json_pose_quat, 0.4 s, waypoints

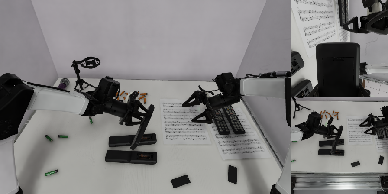R 363 -184 125, 1 84 -55, 8 55 83, 93. L 310 4 146, 1 -91 -42, -9 -41 91, 48. Camera -176 7 670, 76 0 -65, 1 -100 2
{"right": {"position": [0.363, -0.184, 0.125], "rotation": [0.013, -0.040, -0.879, -0.474], "gripper": 0.093}, "left": {"position": [0.310, 0.004, 0.146], "rotation": [0.540, 0.840, -0.036, 0.030], "gripper": 0.048}}

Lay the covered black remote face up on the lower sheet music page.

{"right": {"position": [0.346, -0.113, 0.160], "rotation": [0.010, -0.036, -0.751, -0.659], "gripper": 0.094}, "left": {"position": [0.357, 0.001, 0.150], "rotation": [0.660, 0.743, 0.080, 0.073], "gripper": 0.036}}
